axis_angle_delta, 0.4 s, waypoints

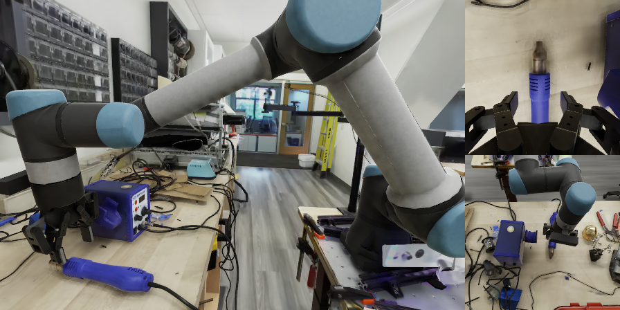R 700 165 77, -2 -14 -99, -17 -97 14, 56. Camera 369 570 362, 4 -98 -19, -100 -5 4

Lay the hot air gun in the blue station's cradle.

position: 0.0 -0.7 -5.1; rotation: 0.00 0.00 1.00 0.6; gripper: 5.6
